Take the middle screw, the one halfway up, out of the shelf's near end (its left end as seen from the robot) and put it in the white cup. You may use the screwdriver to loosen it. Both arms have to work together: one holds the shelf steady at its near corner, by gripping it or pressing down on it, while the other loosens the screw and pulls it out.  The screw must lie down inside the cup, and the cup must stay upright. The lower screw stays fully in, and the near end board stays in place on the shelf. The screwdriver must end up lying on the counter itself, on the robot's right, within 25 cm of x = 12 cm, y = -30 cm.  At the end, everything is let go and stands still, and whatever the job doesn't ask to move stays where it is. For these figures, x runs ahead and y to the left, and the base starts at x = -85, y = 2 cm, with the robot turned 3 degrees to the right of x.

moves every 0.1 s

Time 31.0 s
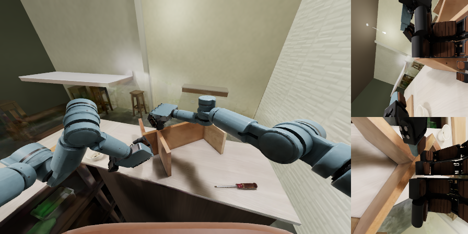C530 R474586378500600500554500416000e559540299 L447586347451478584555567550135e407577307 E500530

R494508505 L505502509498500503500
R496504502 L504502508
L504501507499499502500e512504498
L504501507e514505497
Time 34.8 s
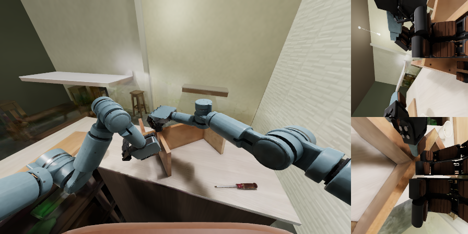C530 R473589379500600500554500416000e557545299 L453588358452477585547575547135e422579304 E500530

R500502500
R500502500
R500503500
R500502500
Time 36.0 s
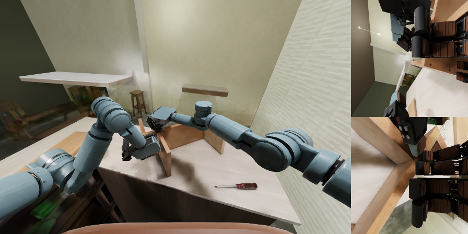C530 R472591379499600500554501416000e557546299 L453588358452477585547575547135e422579304 E500530

R501503499
R501503499
R500500500
hold
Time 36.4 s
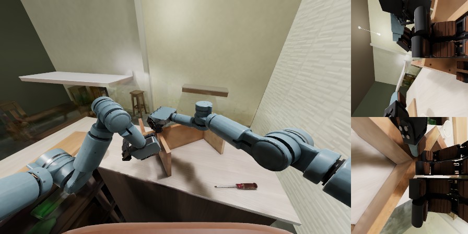C530 R472591379499600500554501416000e558546299 L453588358452477585547575547135e422579304 E500530

hold
hold
R500502500 L498498501501499500500
R501503500 L498497501502498500500
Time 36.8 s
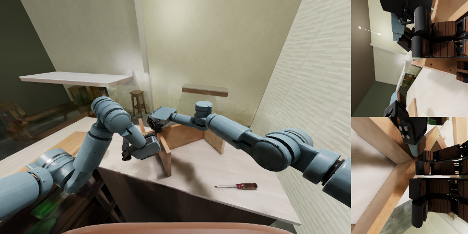C530 R472591379499600500554501416000e558547299 L453588358452476584546575548135e422579304 E500530

R501503500 L498498502503499501500
R500502499 L498498502502500501508
L498498502500499500508
R501502500 L498499502e505504497
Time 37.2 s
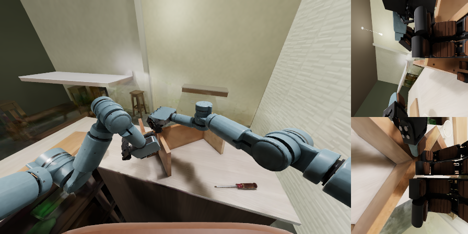C530 R472591379499600501554501416000e558546299 L452587359451473583545574550139e422579304 E500530

R501502500 L499499502501500500500e506505497
R500502500 L500500500
L499499501
hold
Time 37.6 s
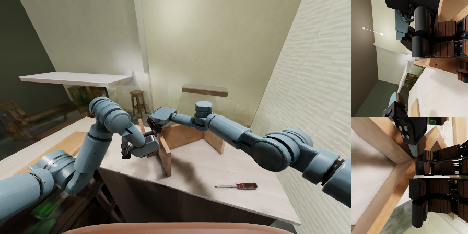C530 R472591379498600500554501416000e558547299 L452586360451473583545574551139e423580303 E500530

R501502499 L499499501500500500505
R501502500 L498498501501500501505
L498499501
L499499502e505504497
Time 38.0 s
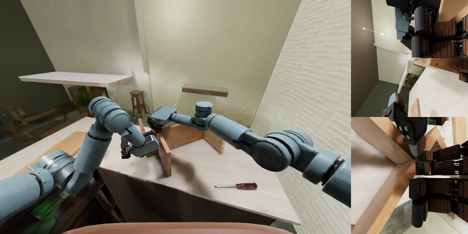C530 R472591379498600500554501416000e558547299 L451586360451472583544574551143e423580303 E500530

L499499502e506504497
L499500501
L499499501
L499499501
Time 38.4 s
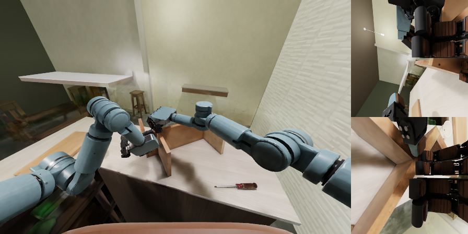C530 R472591379498600500554501416000e558547299 L451585361451472583544574551143e424580303 E500530

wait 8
L499500500
L498500500501500500500
L498500501
L498499501
hold
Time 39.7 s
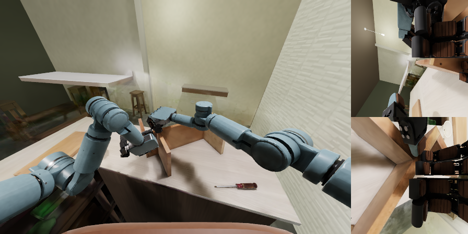C530 R472591379498600500554501416000e558547299 L450585361451471582544573552143e423581303 E500530

hold
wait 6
L499501500
L498501500
hold
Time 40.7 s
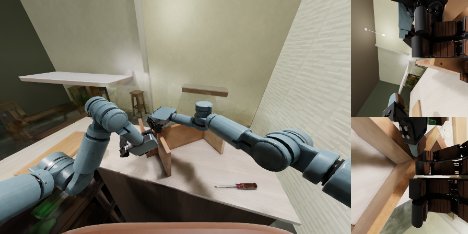C530 R472591379498600500554501416000e558547299 L450585361452471582545573552144e423581303 E500530

hold
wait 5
R500502499
hold
L499501499
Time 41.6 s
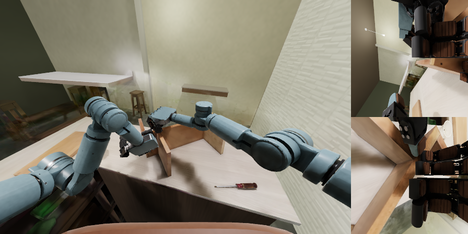C530 R472591379498600500554501416000e558547299 L450585361452471582545573552144e423581303 E500530

L498501498
L498501499
hold
hold
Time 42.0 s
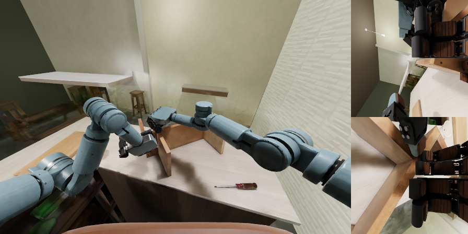C530 R472591379498600500554501416000e558547299 L449585361452471583545573552144e422581303 E500530

hold
R501502500
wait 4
L500499501499499501500
hold
L500499501
hold
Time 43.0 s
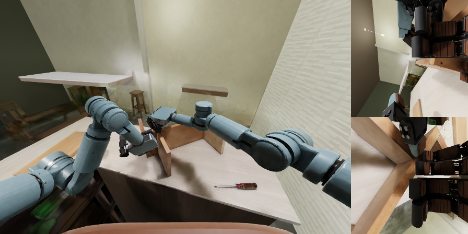C530 R472591379498600500554501416000e558547299 L449585361452471583544574552144e423580303 E500530

hold
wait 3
R500502500
R500502499
R501502500
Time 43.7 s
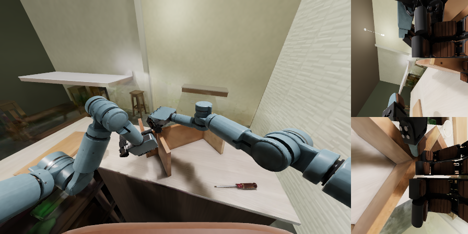C530 R472591379499600500554501416000e558547299 L449585361452471583544574552144e423580303 E500530

hold
hold
R500502499
hold
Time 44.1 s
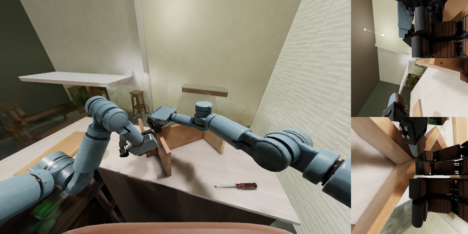C530 R472591379499600500554501416000e558547299 L449585361452471583544574552144e423581303 E500530

L501502500500500499494
R501502500 L501504501499501499494
L501504501
L501503501499500499500
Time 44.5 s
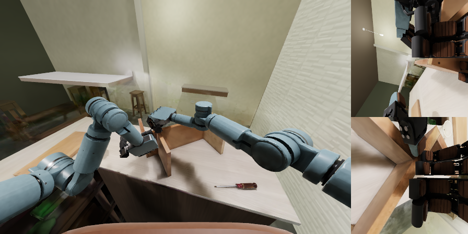C530 R472591379498600500554501416000e558547299 L450586361452473583545574550139e423581303 E500530

L501502500
L501502500500500500494
L501503501499500500494
L501503501
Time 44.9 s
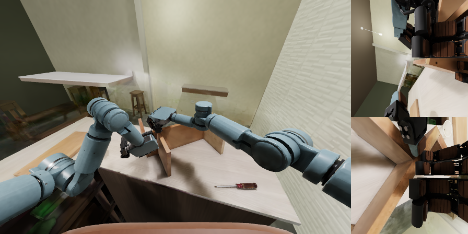C530 R472591379498600500553501416000e558547299 L450587361452474584545575549132e423582302 E500530

R501502499 L500502500e505504497
R501502499 L500502500499500499500e505504497
L501503500
hold
